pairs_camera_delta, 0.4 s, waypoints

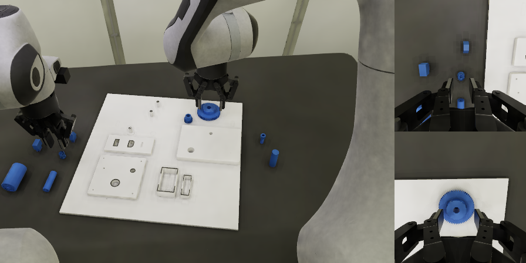R 35 -73 955, 0 69 73, 99 8 -8, 47. L -329 21 849, 1 67 74, 99 7 -8, 25. Camera 702, 0 -67 -74

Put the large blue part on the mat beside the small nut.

R: position x=-3 y=+0 z=+10 rotation rx=+1.4 ry=+0.0 rz=-0.4 | L: position x=+0 y=+0 z=+0 rotation rx=-0.6 ry=+0.1 rz=+0.4
